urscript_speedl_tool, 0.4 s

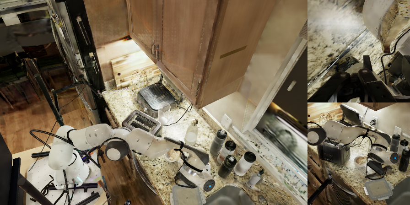R 200 1225 628, -22 62 75, -70 -64 32, 42. Camera 1340, 0 74 67, 100 0 0

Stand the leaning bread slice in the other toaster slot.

speedl(in_tool([0.002, 0.006, 0.054, 0.08, -0.04, 0.01]), a=5)
rq_move(133)
